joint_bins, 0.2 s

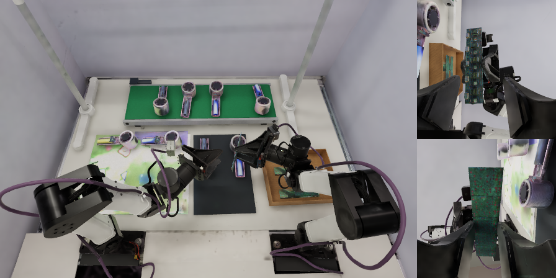R joints 9 85 21 53 -55 82, 268 -98 147, 43 90 -13, -9 -10 -99, 27. L joints -58 89 20 68 -19 -90, 238 -20 166, 79 -62 -2, 1 -2 100, 56. Camera -113 9 851, 52 0 -86, 2 -100 2

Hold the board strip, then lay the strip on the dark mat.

132 139 126 152 132 141 0 128 128 128 128 128 128 167
